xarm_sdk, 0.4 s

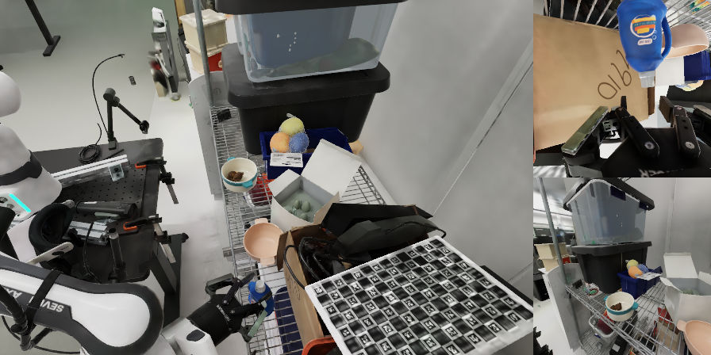R 633 -397 150, 76 59 -28, -59 80 9, 52. Camera 613 -675 776, 9 69 -72, 99 -13 0
arm.set_servo_cartesian([633.2, -396.7, 150.4, 162.5, 72.8, -160.7])
arm.set_gripper_position(502)

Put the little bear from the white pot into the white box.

arm.set_servo_cartesian([633.5, -374.8, 193.9, 156.9, 54.4, -178.0])
arm.set_gripper_position(500)
